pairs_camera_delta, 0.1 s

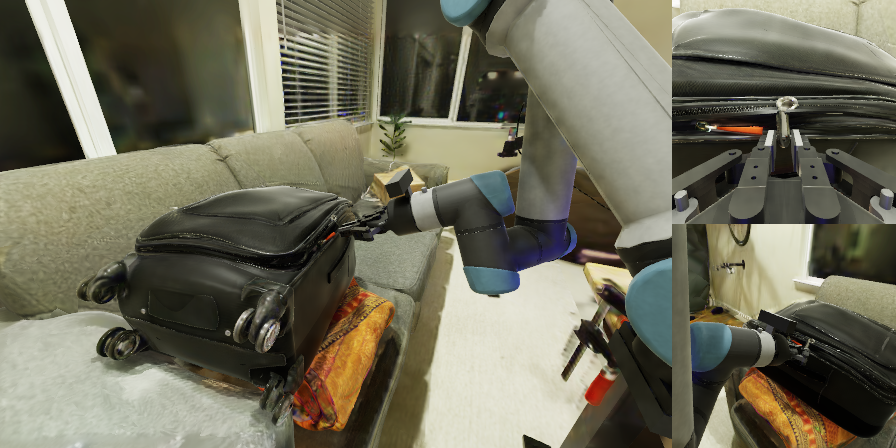R 28 12 586, -81 22 54, 43 -41 80, 14. Camera 610, -1 -90 -43

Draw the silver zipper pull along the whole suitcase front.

position x=+13 y=-13 z=+34 rotation rx=-3.5 ry=-1.0 rz=+0.7 grip=-14
